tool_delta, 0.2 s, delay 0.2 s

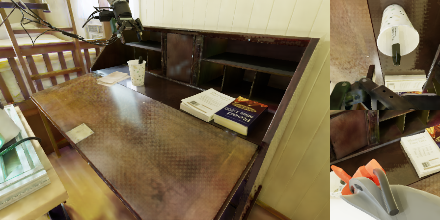R -148 114 832, 32 87 -37, 76 0 66, 88. Camera 309, 0 49 87, 100 -1 0

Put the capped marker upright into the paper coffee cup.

done
